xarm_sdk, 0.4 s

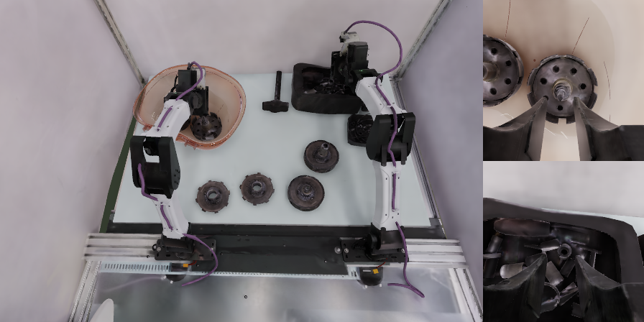R 672 -252 133, 87 7 -49, 8 -100 0, 34. L 491 274 134, 66 -5 -75, -7 -100 0, 31. Camera -156 64 950, 46 6 -88, 2 -100 -6
right.set_servo_cartesian([671.9, -251.6, 133.1, -179.6, -60.6, 4.4])
right.set_gripper_position(338)
left.set_servo_cartesian([491.4, 273.9, 133.8, 180.0, -41.6, -3.9])
left.set_gripper_position(305)

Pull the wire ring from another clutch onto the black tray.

right.set_servo_cartesian([671.8, -251.6, 138.0, -179.9, -61.4, 4.9])
left.set_servo_cartesian([491.8, 273.9, 134.1, 180.0, -41.6, -3.9])
left.set_gripper_position(312)
